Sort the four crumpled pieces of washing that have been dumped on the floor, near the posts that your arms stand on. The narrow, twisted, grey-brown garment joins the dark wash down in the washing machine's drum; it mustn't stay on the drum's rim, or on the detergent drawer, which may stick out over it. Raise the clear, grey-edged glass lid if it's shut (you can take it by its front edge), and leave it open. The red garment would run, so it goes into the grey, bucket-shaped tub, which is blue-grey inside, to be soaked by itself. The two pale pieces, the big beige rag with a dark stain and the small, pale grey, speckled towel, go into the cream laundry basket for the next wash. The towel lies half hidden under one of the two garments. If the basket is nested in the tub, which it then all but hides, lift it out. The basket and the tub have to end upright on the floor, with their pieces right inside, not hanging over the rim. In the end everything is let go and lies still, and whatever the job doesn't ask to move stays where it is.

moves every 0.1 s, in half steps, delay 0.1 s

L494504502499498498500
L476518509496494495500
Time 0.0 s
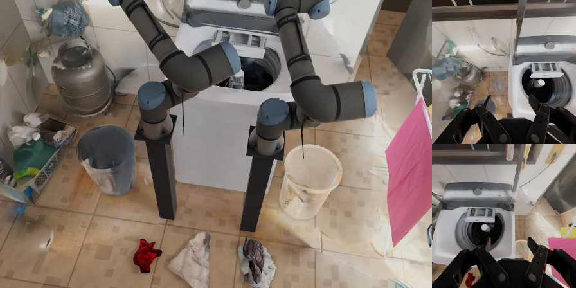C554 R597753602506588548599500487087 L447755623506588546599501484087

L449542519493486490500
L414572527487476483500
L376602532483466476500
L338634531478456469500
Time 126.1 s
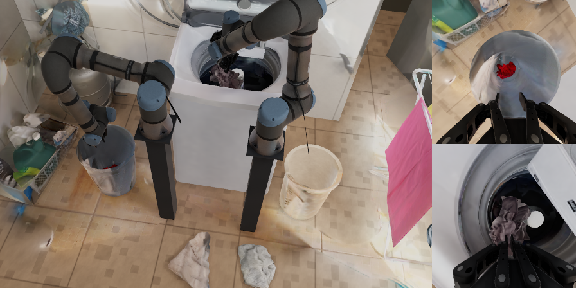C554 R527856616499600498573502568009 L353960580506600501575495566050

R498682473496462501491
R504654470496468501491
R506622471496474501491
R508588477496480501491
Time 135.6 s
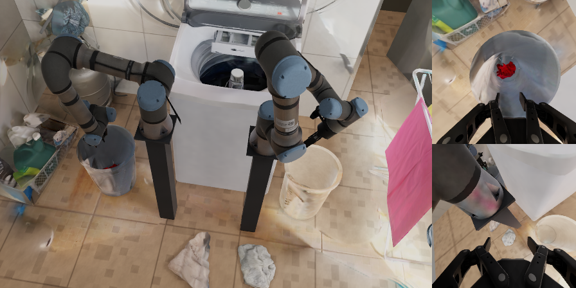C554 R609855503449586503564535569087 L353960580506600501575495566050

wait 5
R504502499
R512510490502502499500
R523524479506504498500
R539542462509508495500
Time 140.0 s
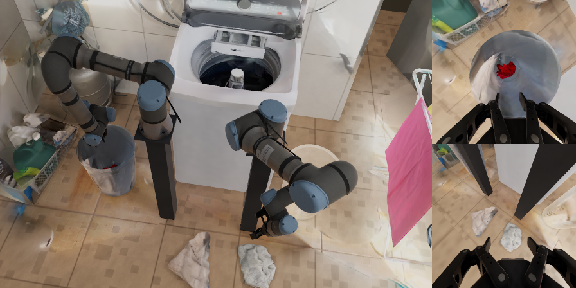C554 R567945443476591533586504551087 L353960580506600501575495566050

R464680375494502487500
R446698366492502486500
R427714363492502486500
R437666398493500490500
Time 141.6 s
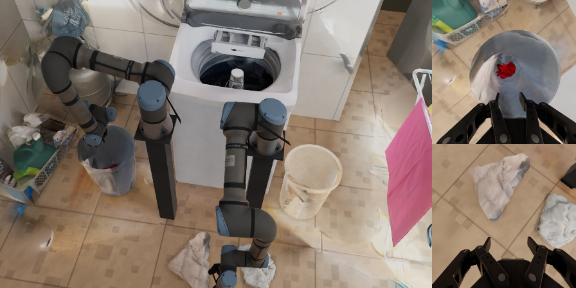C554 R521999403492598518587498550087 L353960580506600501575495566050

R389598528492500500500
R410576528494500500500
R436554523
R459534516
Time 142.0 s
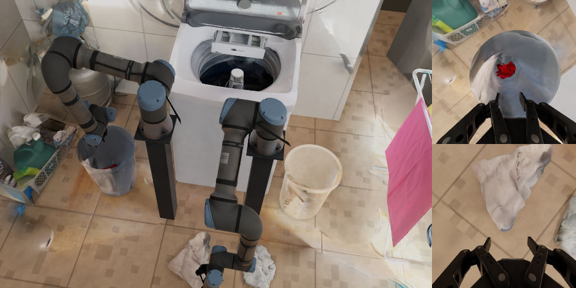C554 R507999406492599514587500550087 L353960580506600501575495566050

R478520511
R490510507
R495504504
hold
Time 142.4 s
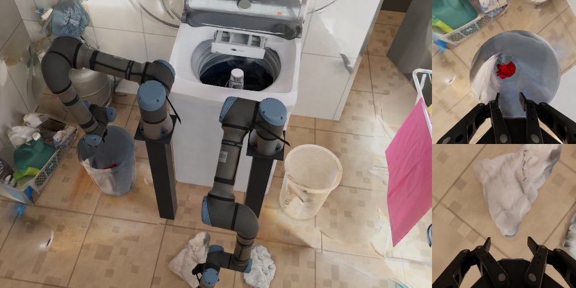C554 R504999407492599514587500550087 L353960580506600501575495566050

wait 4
R506512498
R510522497
R513532494
R515536494
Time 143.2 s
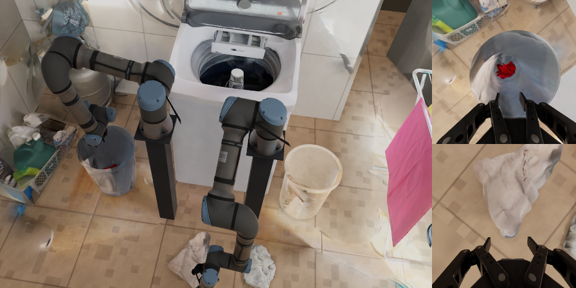C554 R504999407492599514587500550087 L353960580506600501575495566050

R511540495
R508542498
R504546501
R502548501
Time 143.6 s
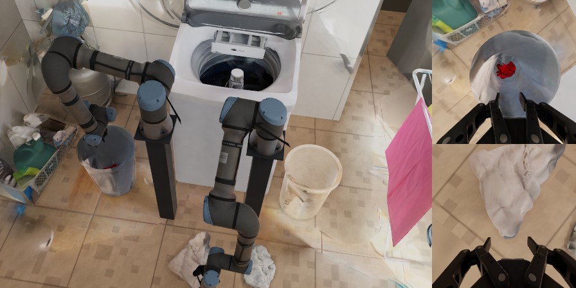C554 R505999407492599514587500550087 L353960580506600501575495566050

R501548502
R501538502
R501536502
R501536502
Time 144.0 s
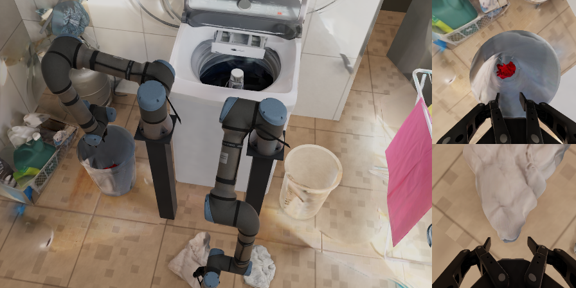C554 R505999407492599514587500550087 L353960580506600501575495566050

R499536502
R499534502
R499532502
R501524502
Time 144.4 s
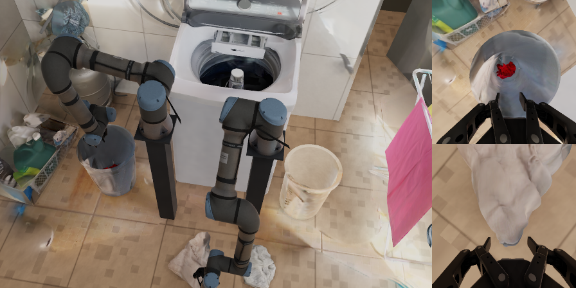C554 R505999407492599514587500550087 L353960580506600501575495566050

R497518505
R494514508
R493512512
R491510513
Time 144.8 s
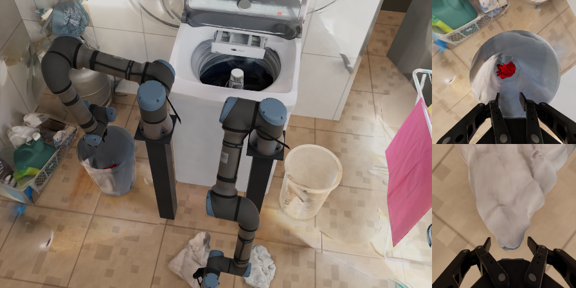C554 R505999408492599514587500550087 L353960580506600501575495566050

R491510513
R493510512
R495508510
R494504508
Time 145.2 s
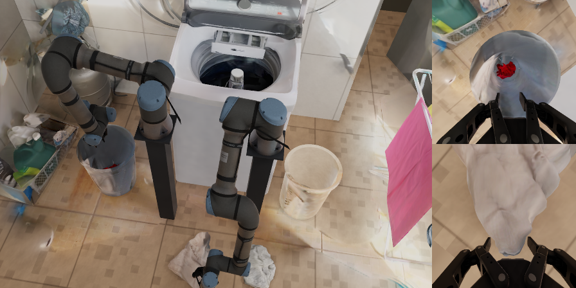C554 R504999410492599514587500550087 L353960580506600501575495566050

R494502508
R494502508
R494500508
R496500507
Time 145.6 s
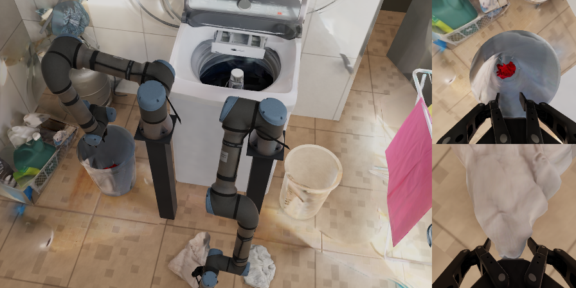C554 R503999411492599514587500550087 L353960580506600501575495566050

R496500507
R495500506
R494498502
R494498502
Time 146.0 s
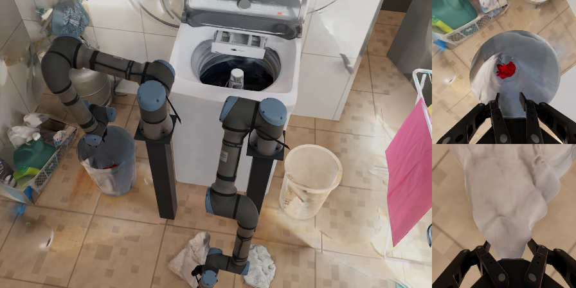C554 R503999412492599514587499550087 L353960580506600501575495566050

R494498502
R494498502
R494498502
R494498502
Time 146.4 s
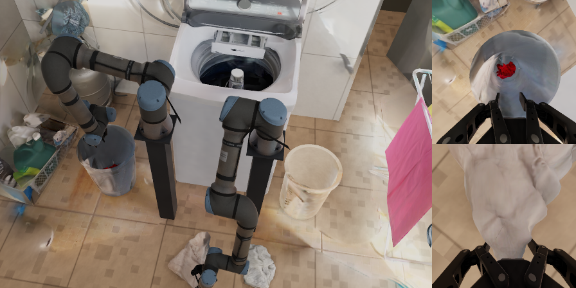C554 R502999413492599514587499550087 L353960580506600501575495566050

R494498502
R496498501
R496498499498498501460
R497498497498498501460
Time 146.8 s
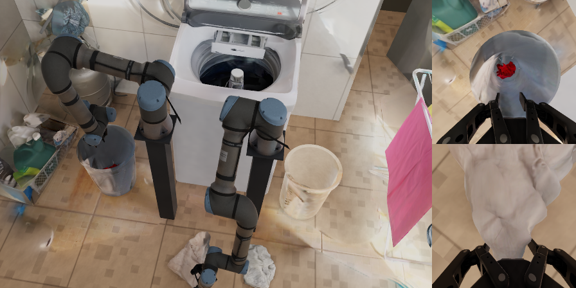C554 R502999414492599514587500550087 L353960580506600501575495566050

R499498496498498501460
R499498496
R499498496500500500460
R499500498500500500460
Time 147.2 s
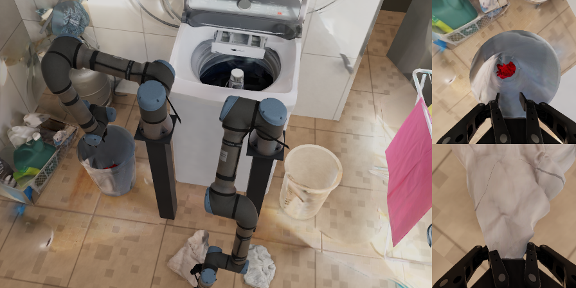C554 R501999414492599514586500551054 L353960580506600501575495566050

R499500498500500500460
R499500498500500500460
R500500500500500500460
R501500502500500500460
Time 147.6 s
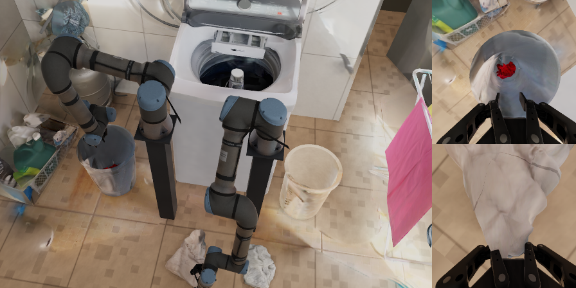C554 R501999413492599513586500551049 L353960580506600501575495566050

hold
hold
hold
hold
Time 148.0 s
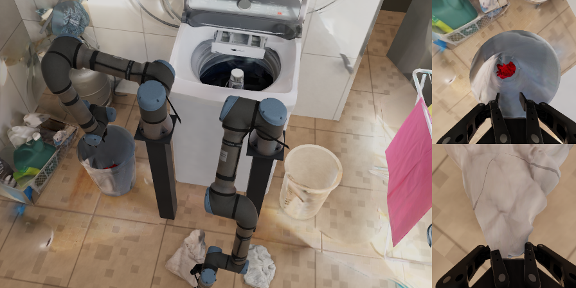C554 R501999414492599513586500551049 L353960580506600501575495566050

hold
hold
hold
hold
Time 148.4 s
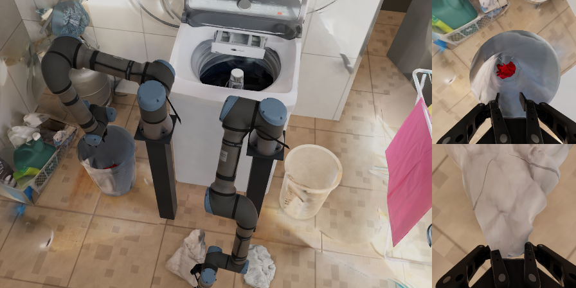C554 R501999414492599514586500551049 L353960580506600501575495566050

hold
hold
R499478498
R500458500
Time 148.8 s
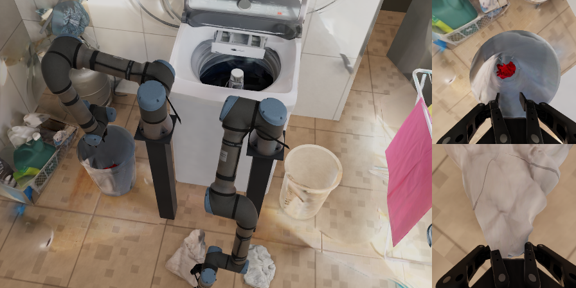C554 R501999414492599514586500551049 L353960580506600501575495566050

R502428501501502502490
R504406505
R509380504500506506490
R515360500499508511490
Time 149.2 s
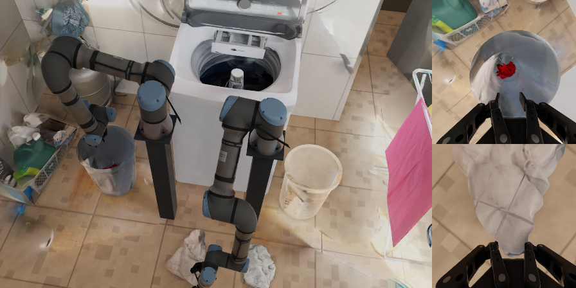C554 R501999414492599514586500550049 L353960580506600501575495566050

R513386500498508509490
R510416499498506507490
R506450500
R504474501
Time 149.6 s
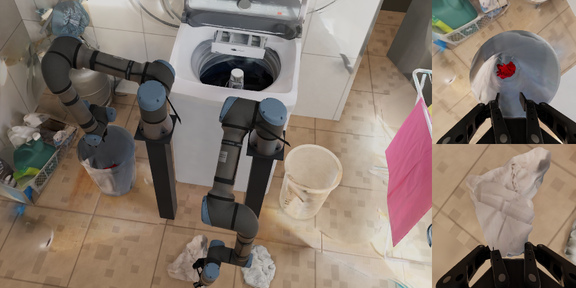C554 R503999414489598513588504548048 L353960580506600501575495566050

R502488499
R502494499
hold
hold
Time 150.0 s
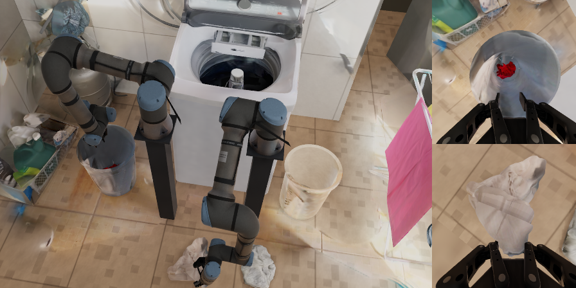C554 R503999414488598513588504547048 L353960580506600501575495566050

hold
hold
hold
hold
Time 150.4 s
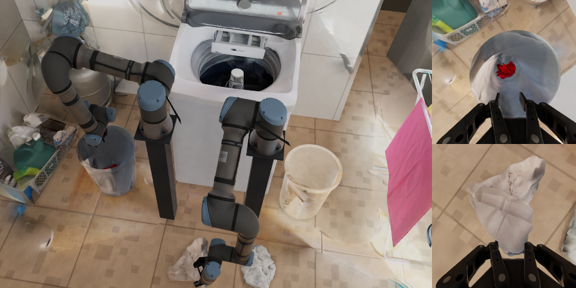C554 R503999414488598513588504547048 L353960580506600501575495566050

hold
R499504502
R499504504
R499502504
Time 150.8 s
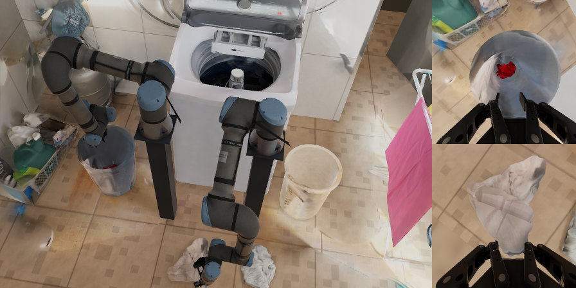C554 R503999413488598513588505547048 L353960580506600501575495566050

R499502504
hold
hold
hold
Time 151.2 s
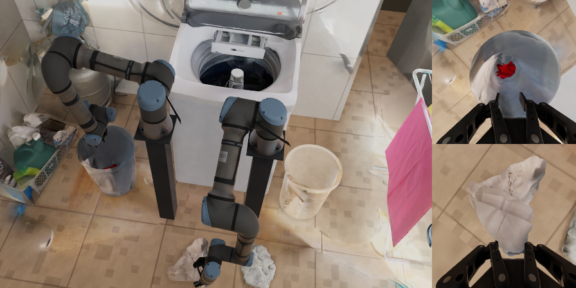C554 R503999414488598513588504547048 L353960580506600501575495566050

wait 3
R507470496499504504490
R511442495498508509490
R521398488496514516490
R527362480494520521490
R535338477491524526490
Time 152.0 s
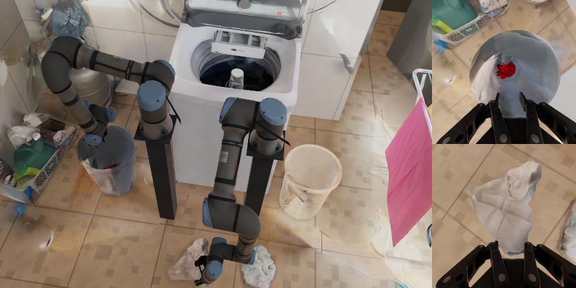C554 R504999414486598513589507545048 L353960580506600501575495566050

R541324478489526526490
R534360480490520522490
R539358482488522522490
R543354483486524523490
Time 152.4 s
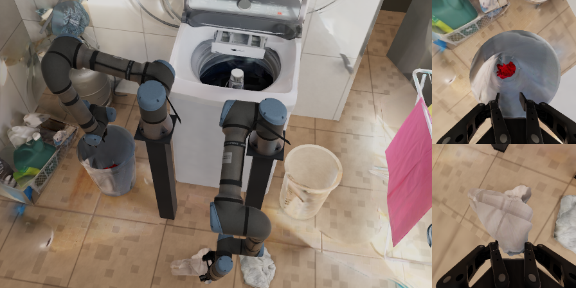C554 R509999412477597512592518535048 L353960580506600501575495566050

R553342482482526524490
R560330483480530525490
R548366486484522517490
R555364488482524518490
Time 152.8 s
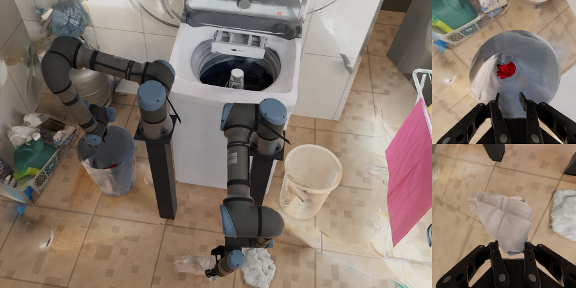C554 R514999411469595509593528524048 L353960580506600501575495566050

R561362488480526516490
R576352490478530517490
R589344491473532516490
R573378493479526512490
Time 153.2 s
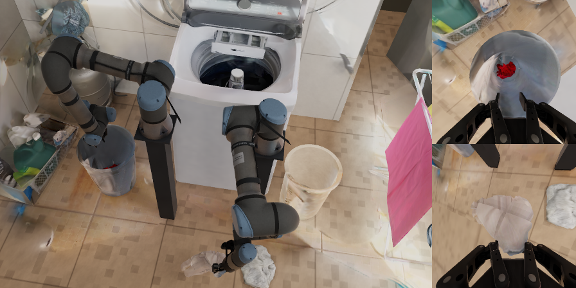C554 R522985410463593505592536512048 L353960580506600501575495566050

R582380495478526511490
R591380498478528509490
R609376502475532507490
R624370503473536508490
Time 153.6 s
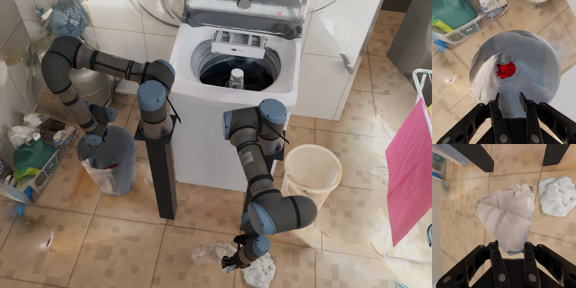C554 R532970409459591502591541497048 L353960580506600501575495566050

R599400504479530506490
R605402509478532504490
R612404513478532502490
R626398519475536501490
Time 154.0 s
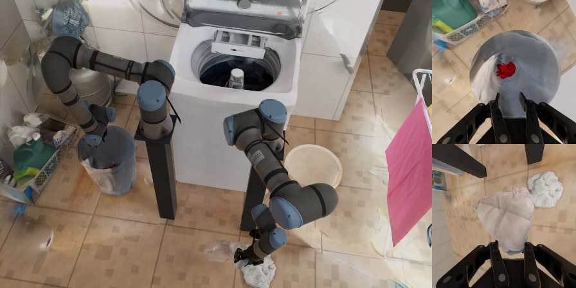C554 R545956410456590499588543481048 L353960580506600501575495566050

R638394524473538502490
R647390532473542500490
R612416528479532500490
R613416532479534498490
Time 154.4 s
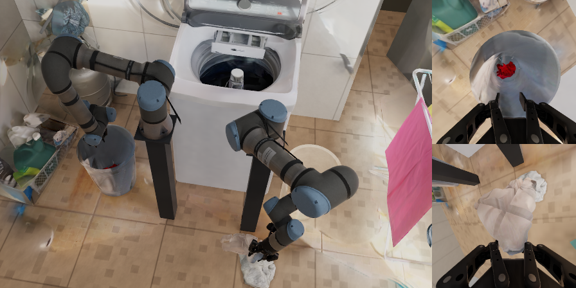C554 R560944412456589496584540463048 L353960580506600501575495566050

R616414539479534498490
R626406547478538496490
R636400558478540496490
R606420548482530497490
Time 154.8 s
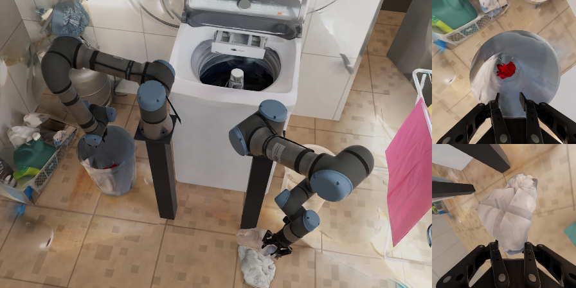C554 R574934417456589495578536448048 L353960580506600501575495566050

R606418555482530497490
R604416563482530497490
R612406576482534497490
R614398590483534499490
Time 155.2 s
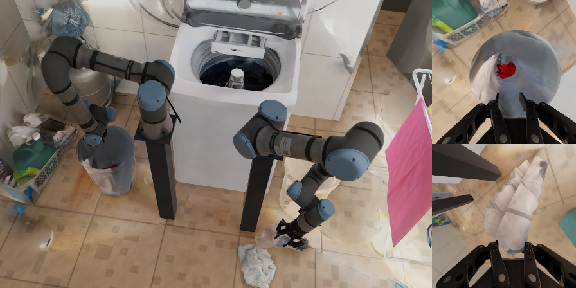C554 R588924423456590494570530436048 L353960580506600501575495566050

R613394602485534498490
R584418582489526499490
R578416590492524500490
R574412597492522502490
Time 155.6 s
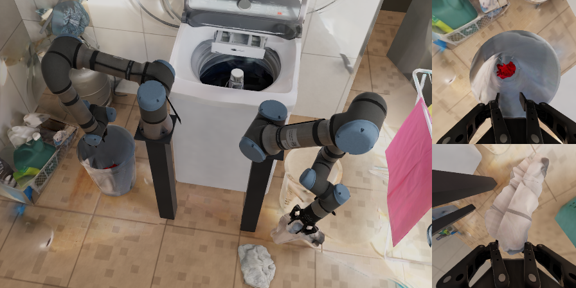C554 R601912434456590494561525425048 L353960580506600501575495566050

R572404612492522502490
R572396625493522504490
R565392637493522506490
R546416607495516506490
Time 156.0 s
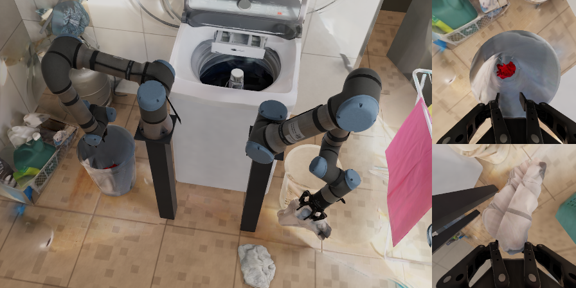C554 R610901446454589496554524419048 L353960580506600501575495566050

R541418613495516506490
R528442581497510505490
R519460557499508502490
R510476535
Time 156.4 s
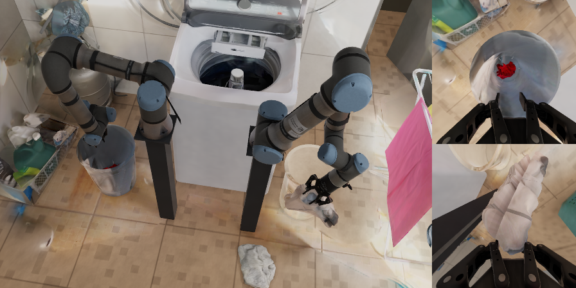C554 R615892459452588497548523415048 L353960580506600501575495566050

R505486517
R502494508
R501496504
hold
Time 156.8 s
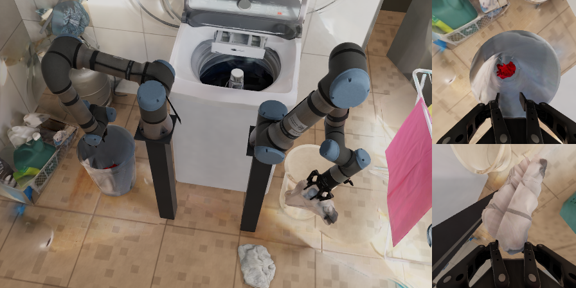C554 R616890462452588498546523415048 L353960580506600501575495566050

hold
hold
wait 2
R514502511
R547502547503500503490
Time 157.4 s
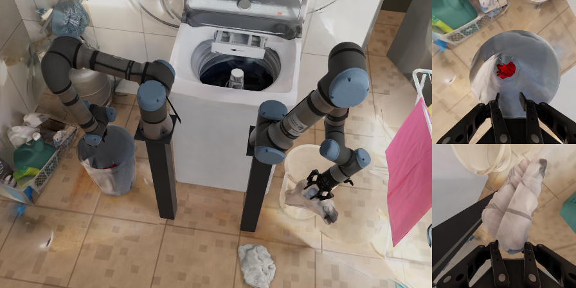C554 R616889463452588498546523414048 L353960580506600501575495566050

R595502606504502507490
R637500677506502513490
R660494749506504521490
R629494714505504517490
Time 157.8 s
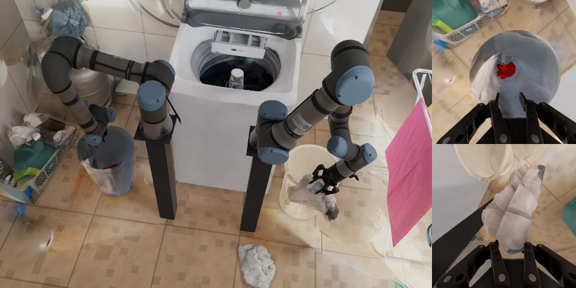C554 R625889473450586500545526415047 L353960580506600501575495566050

R617486760502504522490
R577488694501502516490
R566480735498504521490
R548474757495504524490
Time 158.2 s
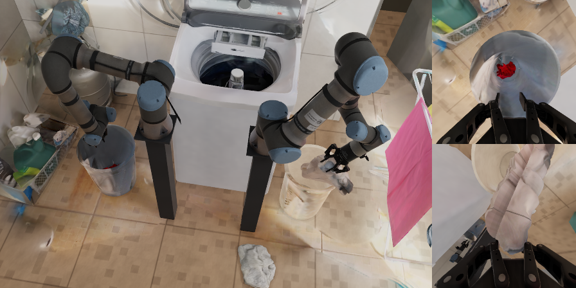C554 R640888501443582502542531414047 L353960580506600501575495566050

R532478709495502520490
R517476708494502521490
R506480663492502517490
R501486616495502512490
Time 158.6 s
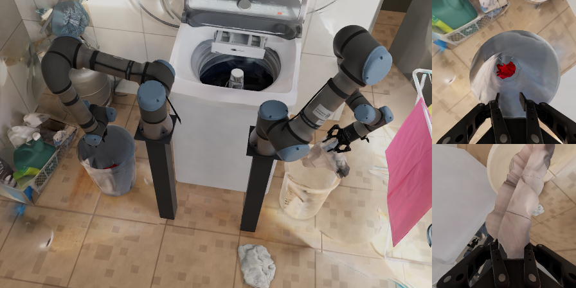C554 R645885528436577501538533413047 L353960580506600501575495566050

R498490573496500507490
R499496540
R499498519
R501500510
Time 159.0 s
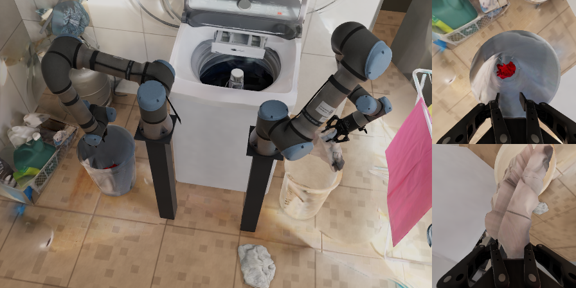C554 R645884539433574500536532413047 L353960580506600501575495566050

R501500504
hold
hold
hold
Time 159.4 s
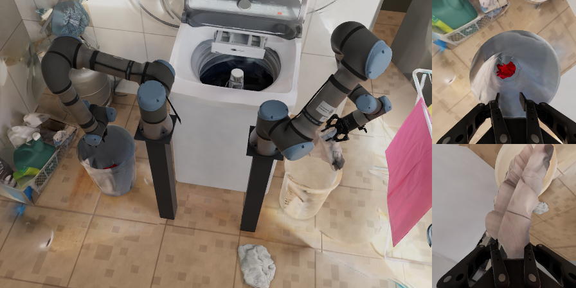C554 R645884539433574499537532413047 L353960580506600501575495566050

hold
hold
hold
hold
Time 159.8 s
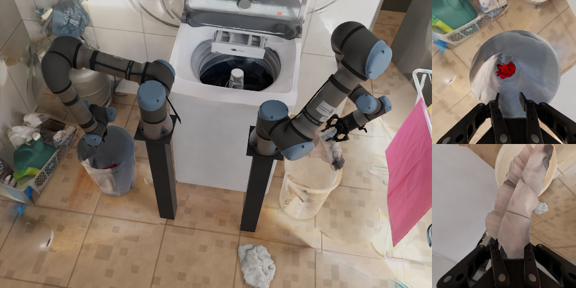C554 R645884540433574499537532413047 L353960580506600501575495566050

hold
hold
hold
hold
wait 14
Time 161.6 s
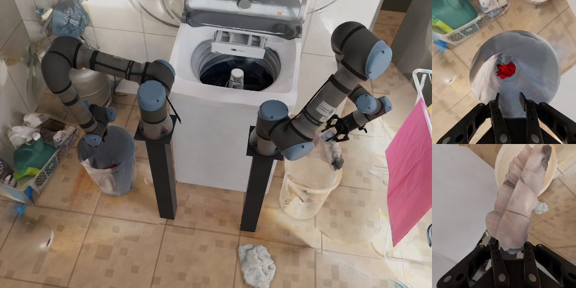C554 R645884539433574499537532413047 L353960580506600501575495566050

hold
hold
hold
hold
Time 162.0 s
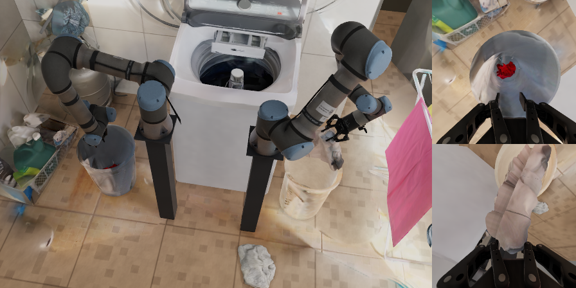C554 R645884539433574499537532413047 L353960580506600501575495566050

hold
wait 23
R496512501
R492524502
R490534501
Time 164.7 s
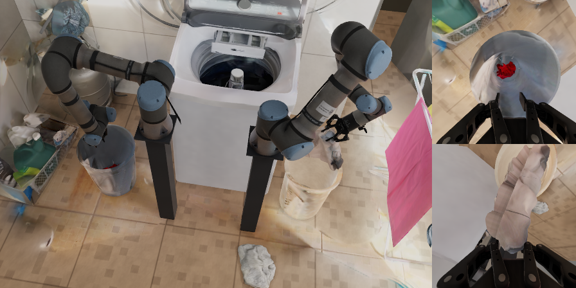C554 R645884539433574499537532413046 L353960580506600501575495566050

R485544500
R485546500
R484548501
R484550501
